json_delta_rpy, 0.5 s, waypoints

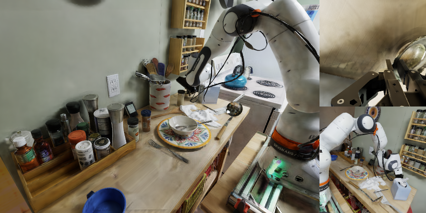R 645 -299 31, 27 -34 -90, 95 -6 31, 16. Camera 21 661 468, 63 -64 -45, -70 -71 4

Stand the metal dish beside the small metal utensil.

{"arm": {"position": {"x": -19.7, "y": 20.7, "z": 44.1}, "rotation": {"roll": 0.2, "pitch": 1.0, "yaw": -0.1}, "grip": 0.00}}
